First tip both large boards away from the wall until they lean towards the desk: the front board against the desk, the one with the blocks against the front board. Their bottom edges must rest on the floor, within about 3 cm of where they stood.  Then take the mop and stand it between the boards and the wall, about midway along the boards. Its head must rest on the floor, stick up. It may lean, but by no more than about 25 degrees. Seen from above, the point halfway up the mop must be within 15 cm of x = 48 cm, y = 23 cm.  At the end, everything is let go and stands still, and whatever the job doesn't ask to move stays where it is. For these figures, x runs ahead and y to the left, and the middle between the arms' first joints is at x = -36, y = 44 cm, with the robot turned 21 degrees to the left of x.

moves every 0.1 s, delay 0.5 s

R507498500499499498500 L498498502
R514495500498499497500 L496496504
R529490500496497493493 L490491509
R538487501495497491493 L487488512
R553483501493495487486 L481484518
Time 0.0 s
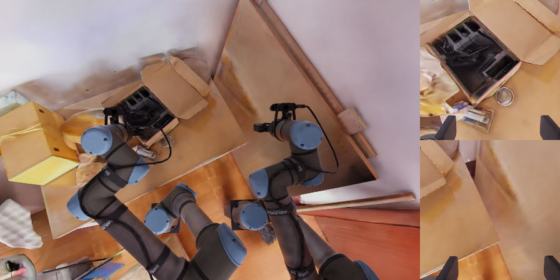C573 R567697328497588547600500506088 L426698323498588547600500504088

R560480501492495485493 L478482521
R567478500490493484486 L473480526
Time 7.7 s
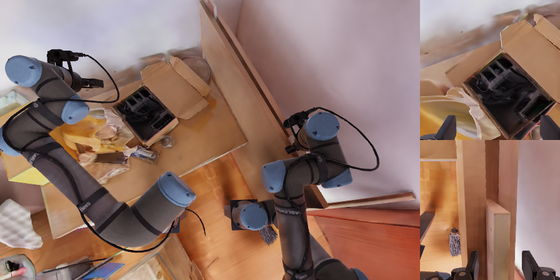C573 R597694303527596512587471541048 L384679362498588547600500504088

R541485455495485502500
R546489452494483502500
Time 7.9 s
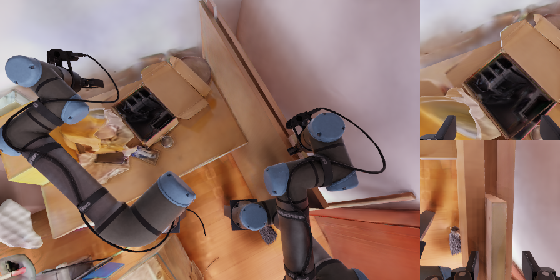C573 R597689300527596512587471541048 L384679362498588547600500504088

R547489452494483502500
R547489452494482502500
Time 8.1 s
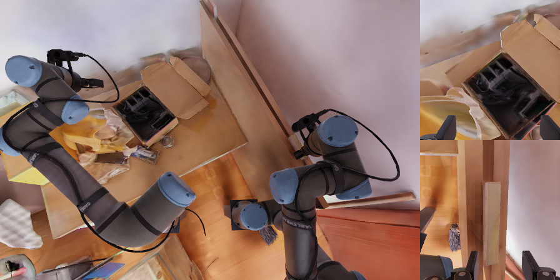C573 R601682293526596512585472545053 L384679362498588547600500504088

R547489452494482502500
R547489452494482502506
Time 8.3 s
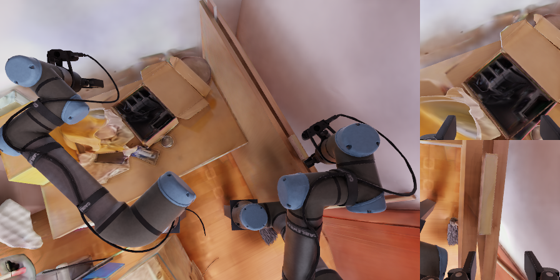C573 R606679287524596511582473551054 L384679362498588547600500504088

R548489451494482501506
R547490452494482501507
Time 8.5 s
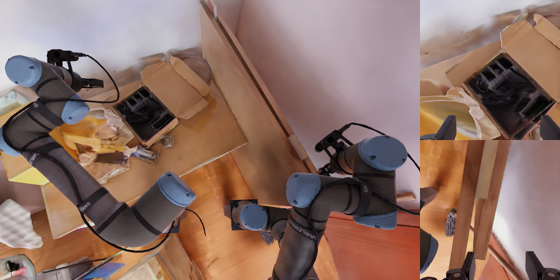C573 R616677275521597510575478563056 L384679362498588547600500504088

R545490454495483502500
R540491460495485502500
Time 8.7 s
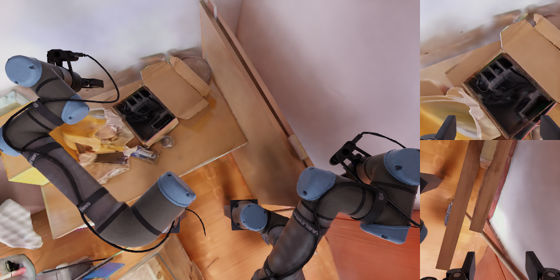C573 R623675269520598509569480570056 L384679362498588547600500504088

R536492464496487502500
R528494471496490501500
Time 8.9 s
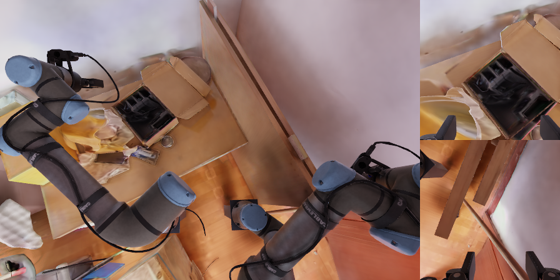C573 R633673258517598506559485579061 L384679362498588547600500504088

R524495475497492501500
R516496484498494500500
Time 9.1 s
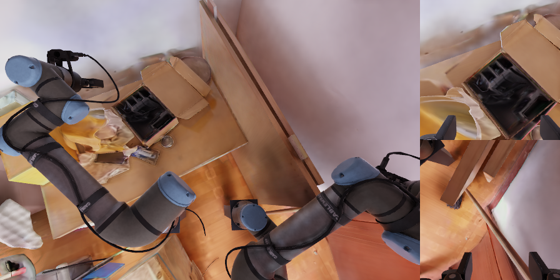C573 R639672251516599505552487585062 L384679362498588547600500504088

R513497488499496500500
R506498495
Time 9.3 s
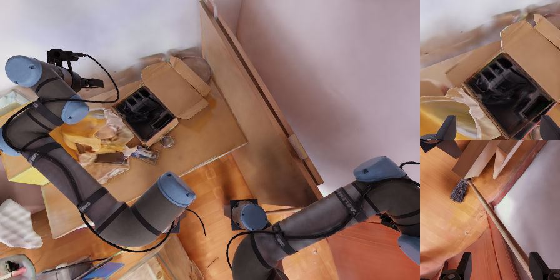C573 R648670242514599503542491590063 L384679362498588547600500504088

R503499497
hold
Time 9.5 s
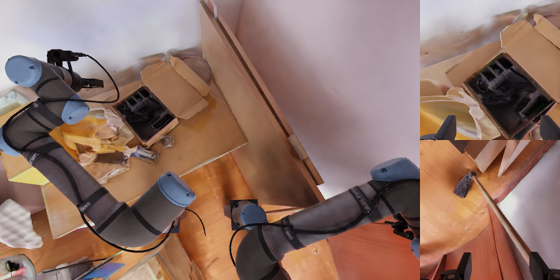C573 R651669238513599502538493592063 L384679362498588547600500504088

hold
hold
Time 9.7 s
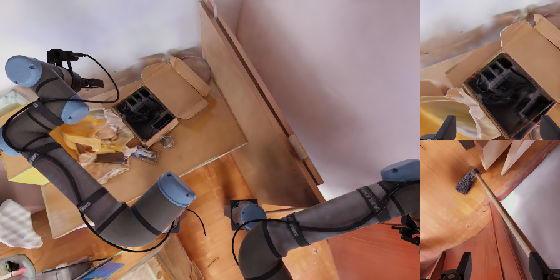C573 R654668235513599501535494593063 L384679362498588547600500504088

hold
R504502502500497498500
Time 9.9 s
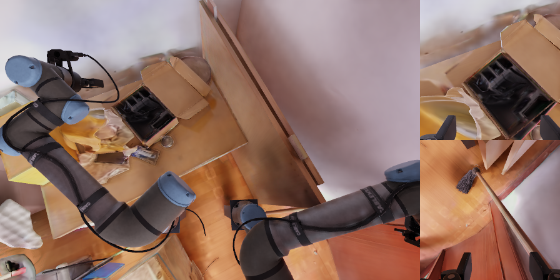C573 R655668234513599501534494594063 L384679362498588547600500504088

R508505503500495496500
R515510505500490492500
R520512507501487490500
R527517510501481485500
R531519511501478483500
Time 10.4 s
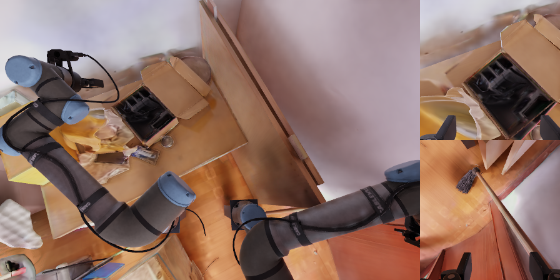C573 R655668234513599502534494594063 L384679362498588547600500504088

R534522512501475480500
R535521512501474480500
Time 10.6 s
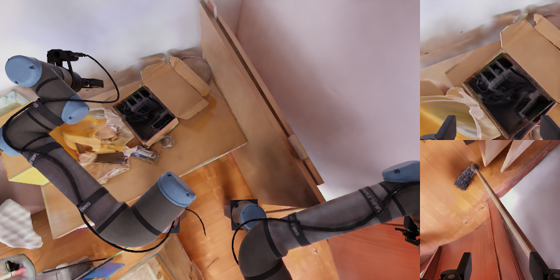C573 R658670235517598502529493595063 L384679362498588547600500504088

R534522513502475480494
R533521512501476481494
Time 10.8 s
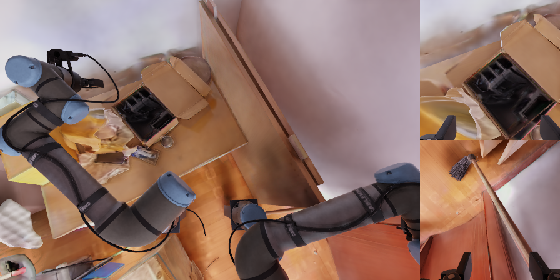C573 R663672237525597506518490598063 L384679362498588547600500504088

R530519511501479484493
R527516510501481485500
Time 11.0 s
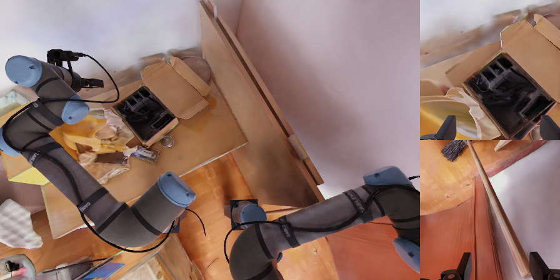C573 R669676239535593511501488599063 L384679362498588547600500504088

R522514508501485489500
R518512506501487490500
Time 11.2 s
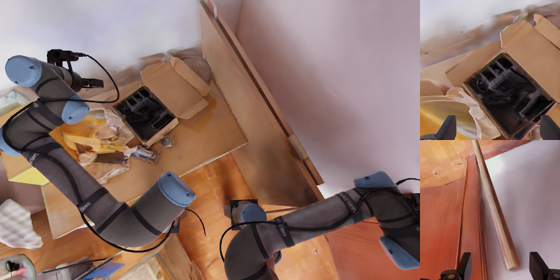C573 R674679240542589516488488599063 L384679362498588547600500504088

R513509504500491494500
R509507503500494495500
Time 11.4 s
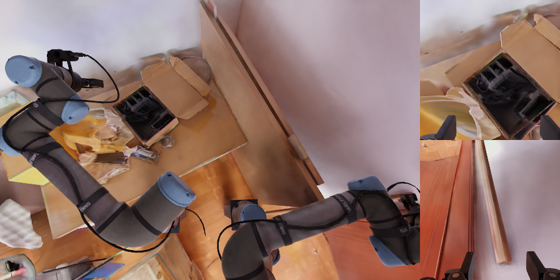C573 R681684243551582525469491594057 L384679362498588547600500504088

R504503502500497498500
R502502501
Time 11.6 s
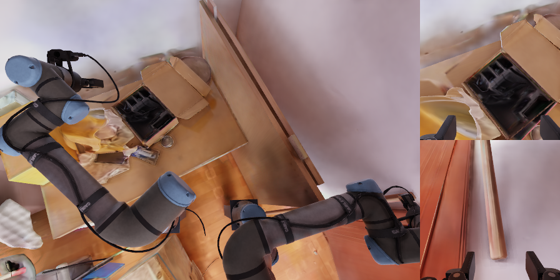C573 R685686244554579530461492592056 L384679362498588547600500504088

hold
hold
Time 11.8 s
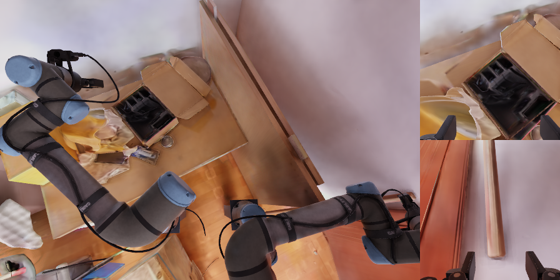C573 R688687245556575535453494588056 L384679362498588547600500504088

hold
hold
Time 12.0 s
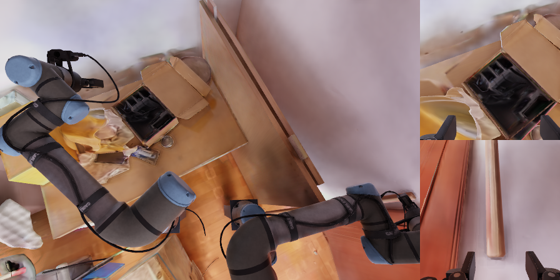C573 R689688246557574536450495587056 L384679362498588547600500504088

R500508500
R499515499
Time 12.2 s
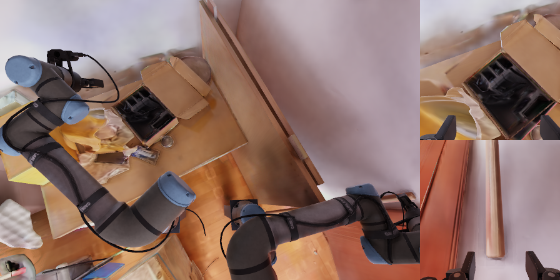C573 R689689246557574537449496586056 L384679362498588547600500504088

R502526500499500499500
R506530502
R510529506
R512524508
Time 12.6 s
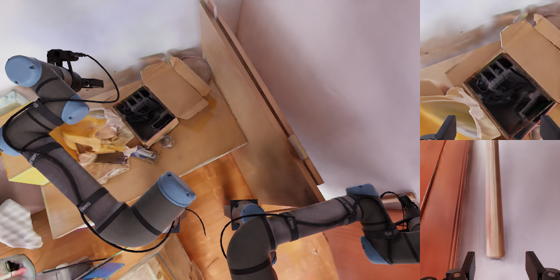C573 R689689246557574537449496586056 L384679362498588547600500504088

R513519509
R514519508
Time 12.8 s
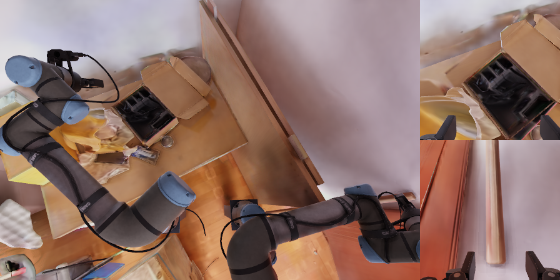C573 R689693246557574537449496586056 L384679362498588547600500504088

R513519509
R513519509
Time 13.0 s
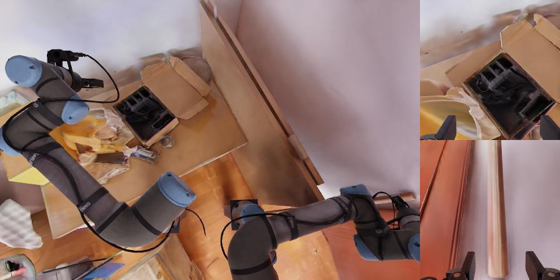C573 R691697246557573536449497586056 L384679362498588547600500504088

R513518509
R513518508
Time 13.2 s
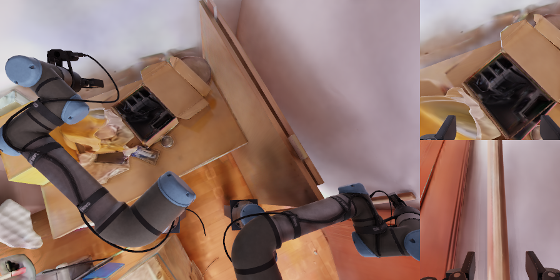C573 R693702248557573536449497586056 L384679362498588547600500504088

R510515507500500500483
R508512506500500500483
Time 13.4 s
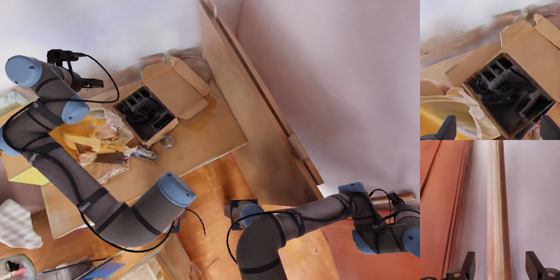C573 R696705250557573536449497586056 L384679362498588547600500504088

R504506503500500500460
R502503501499501501460
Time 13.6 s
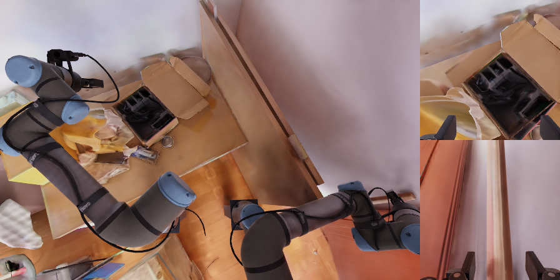C573 R698708251557573536449497586056 L384679362498588547600500504088

R500500500500501500463
R499500500500500500470
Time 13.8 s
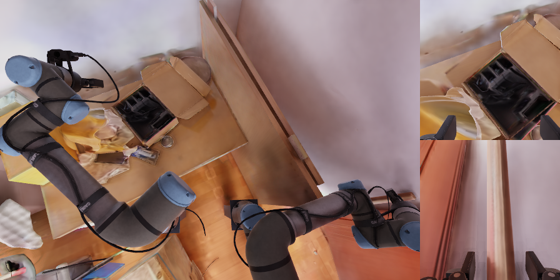C573 R700710252557573536449497586055 L384679362498588547600500504088

R499500501500500500470
R499500500500500500470
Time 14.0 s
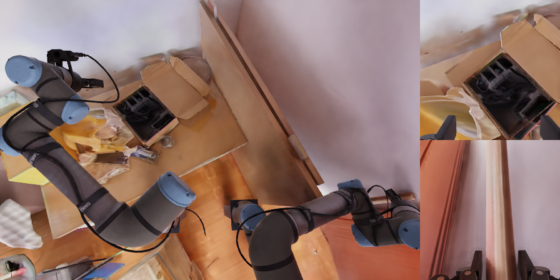C573 R701712253557573536449497586039 L384679362498588547600500504088

hold
R495498498
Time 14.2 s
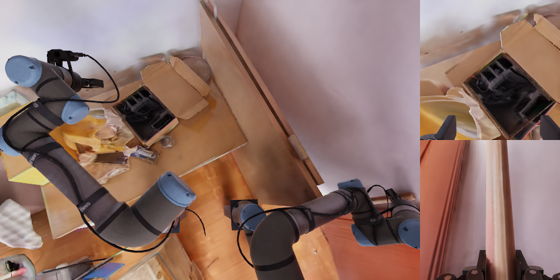C573 R701713253557574536450497586031 L384679362498588547600500504088

R490496496500501499490
R481492492500502498490
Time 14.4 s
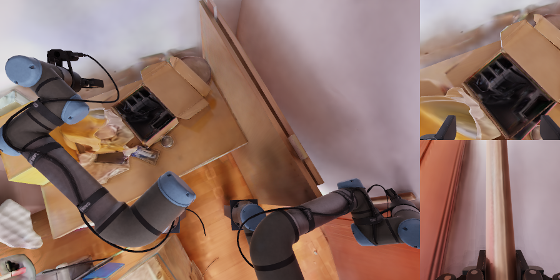C573 R701713253557573536450497586031 L384679362498588547600500504088

R477490490501503496490
R474488489501503496490
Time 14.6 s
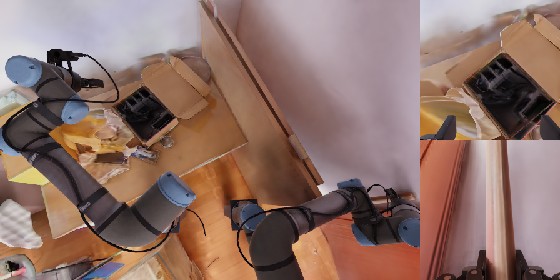C573 R701713253558574536450497587031 L384679362498588547600500504088

R474489489501503496490
R479483492501503496490
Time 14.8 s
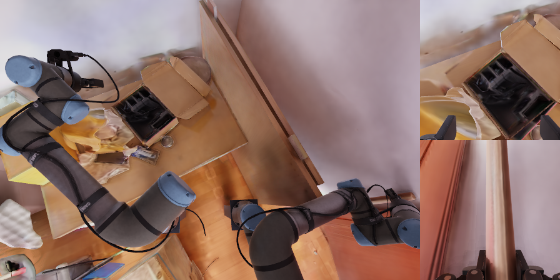C573 R700712253558574536450497587031 L384679362498588547600500504088

R484478494501504495490
R490467496502505494490
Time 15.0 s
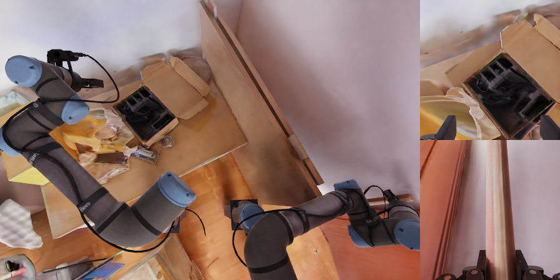C573 R697711251559573535451497587031 L384679362498588547600500504088

R491461496502506493490
R492453497503506493490
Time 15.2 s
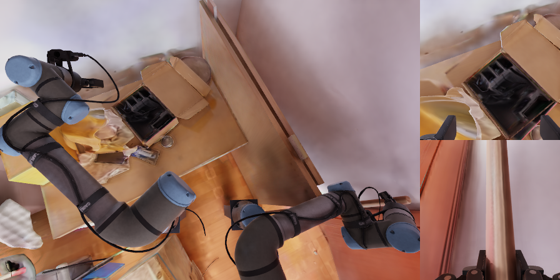C573 R692709249561571534453498588031 L384679362498588547600500504088

R492450498503507492490
R493452497503506493490
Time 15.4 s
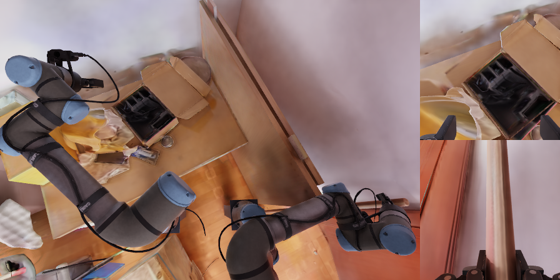C573 R689707248564569534455499589031 L384679362498588547600500504088

R494457497503506493490
R495462497502505494490
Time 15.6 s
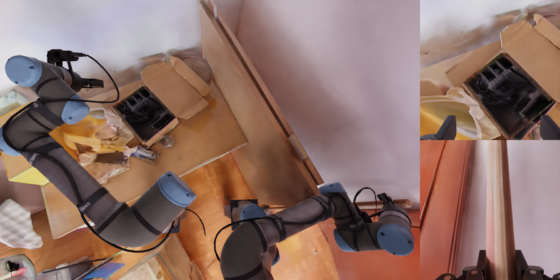C573 R687701247567567532457499590031 L384679362498588547600500504088

R496466499502504495490
R496472499502503496490
